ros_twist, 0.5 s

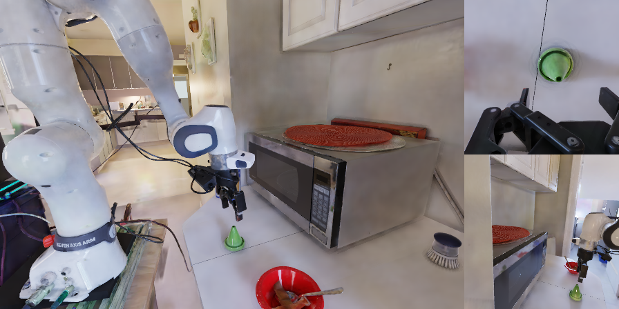R 376 96 119, 9 3 -100, -36 93 -1, 88. Camera 301 -510 491, 13 95 -27, 99 -15 -4

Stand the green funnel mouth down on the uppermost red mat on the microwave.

twist: {linear: {x: 0.000, y: 0.000, z: 0.002}, angular: {x: 0.00, y: -0.01, z: 0.00}}
gripper: {position: 0.088}
